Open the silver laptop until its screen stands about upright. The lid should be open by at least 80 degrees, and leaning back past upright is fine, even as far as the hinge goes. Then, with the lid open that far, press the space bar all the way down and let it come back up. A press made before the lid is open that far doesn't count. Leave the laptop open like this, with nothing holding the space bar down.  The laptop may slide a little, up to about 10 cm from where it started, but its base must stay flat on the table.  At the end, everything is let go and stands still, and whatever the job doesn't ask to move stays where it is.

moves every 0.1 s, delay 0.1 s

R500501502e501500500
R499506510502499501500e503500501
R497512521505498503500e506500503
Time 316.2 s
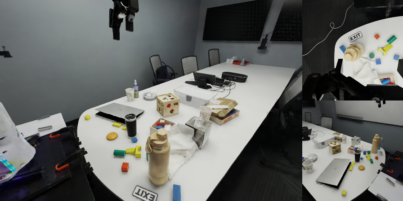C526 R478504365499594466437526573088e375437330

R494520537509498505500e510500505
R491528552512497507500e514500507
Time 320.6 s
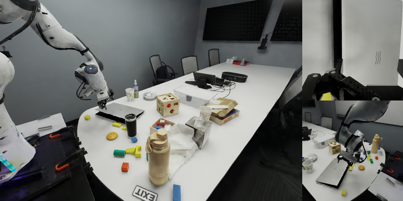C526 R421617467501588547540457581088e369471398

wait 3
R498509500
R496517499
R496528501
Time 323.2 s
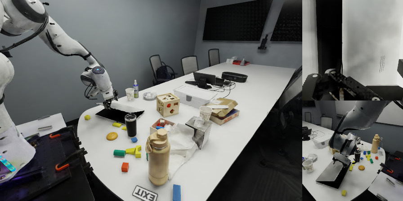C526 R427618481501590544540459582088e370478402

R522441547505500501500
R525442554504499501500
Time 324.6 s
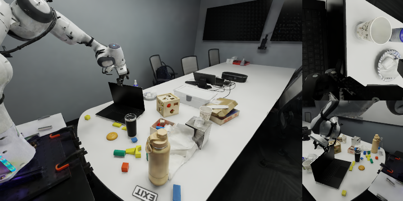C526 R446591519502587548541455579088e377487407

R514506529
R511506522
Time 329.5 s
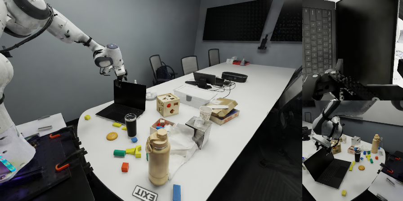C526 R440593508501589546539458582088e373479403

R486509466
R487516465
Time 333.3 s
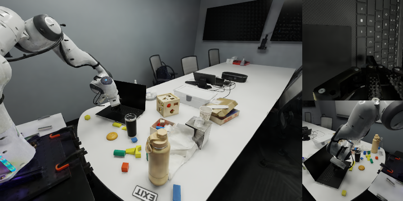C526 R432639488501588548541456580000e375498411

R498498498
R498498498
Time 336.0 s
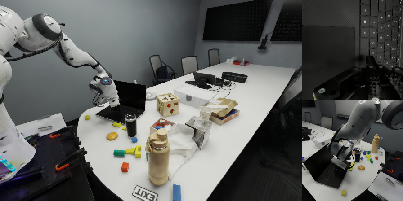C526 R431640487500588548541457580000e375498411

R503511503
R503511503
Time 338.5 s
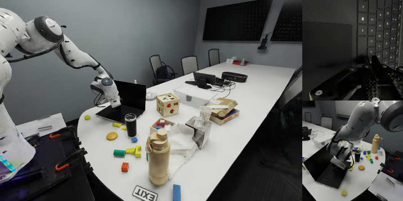C526 R433635489501587549539455580023e375495410

R486431481498502501540
R481437477498502502540
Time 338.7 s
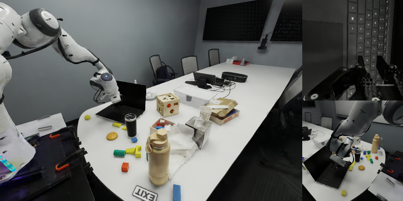C526 R434628489502587549539454580036e375490408

R480445474498501502540
R482460476497501502540
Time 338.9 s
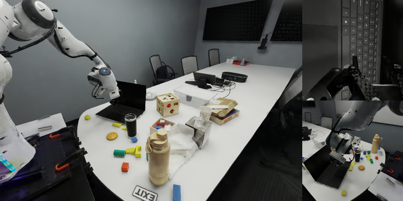C526 R432620487501587549539454580057e374482405

R486471480497502502535
R488480484497502502526
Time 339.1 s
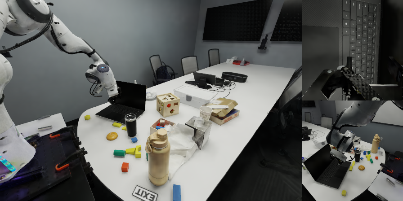C526 R431617485501587549539454580074e373479403

R490486486498502501518
R491488488498502501509
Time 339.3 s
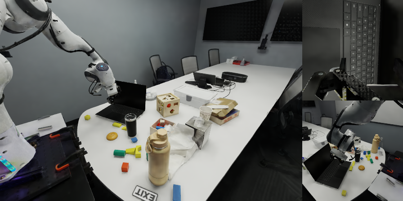C526 R430617484501587549539455580088e373478403

R492488490
R493487493
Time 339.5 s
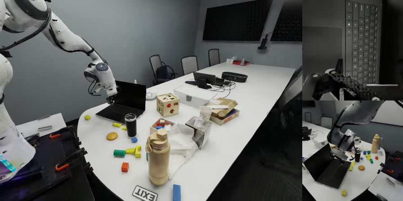C526 R429616483501588548540456580088e373477402

R495489495
R497493497
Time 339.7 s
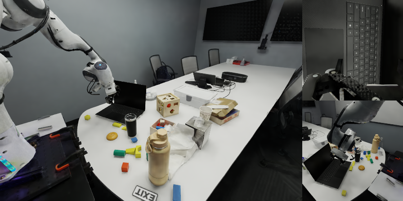C526 R428614483501588548541456580088e372475401

R500498498
R502502499
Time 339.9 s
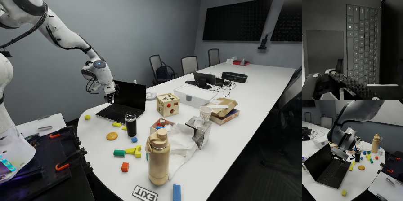C526 R428613482501588548541456580088e372474400

R502503501
R502504502
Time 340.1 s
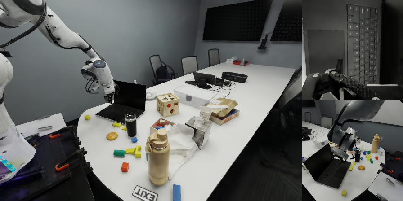C526 R428613482501588547541456580088e372474400

R501503503
R501503503
R501503503
R501503503
R501503503
R501503503
R501503503
R501503502
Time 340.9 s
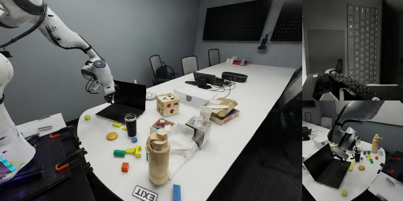C526 R428613482501588547541456580088e372475400

R501502502
hold
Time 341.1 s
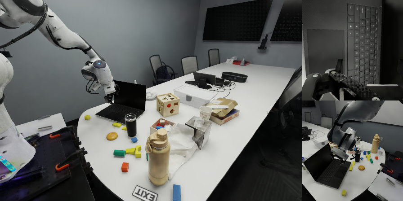C526 R428614482501588547540456580088e372475401

hold
hold
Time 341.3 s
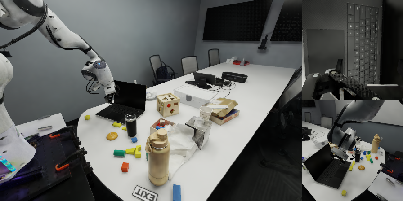C526 R428614482501588547540456580088e372475401

hold
hold
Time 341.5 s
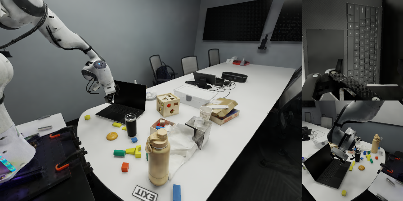C526 R429614482501588547540456580088e372475401

hold
hold
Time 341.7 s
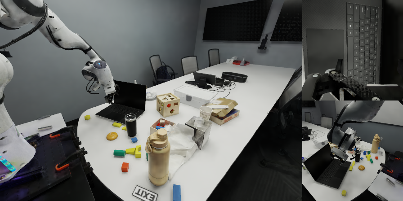C526 R429614482501588547541456580088e372475401

hold
hold
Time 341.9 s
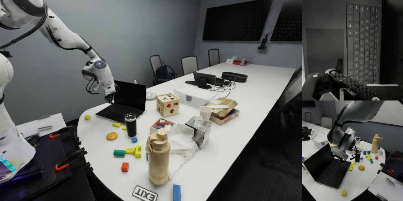C526 R429614482501588547541456580088e372475401

hold
hold
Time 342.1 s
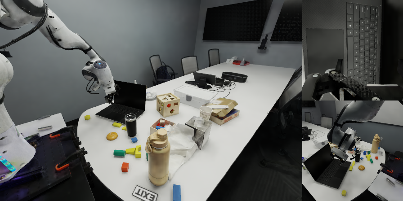C526 R429614482501588547541456580088e372475401

hold
hold
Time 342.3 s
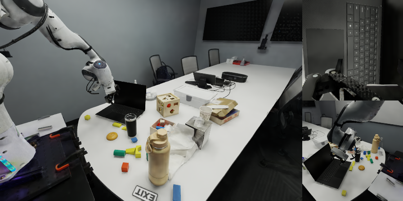C526 R429614482501588547541456580088e372475401

hold
hold
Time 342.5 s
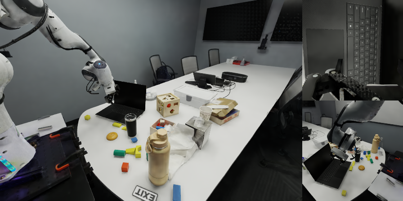C526 R429614482501588547541456580088e372475401

done
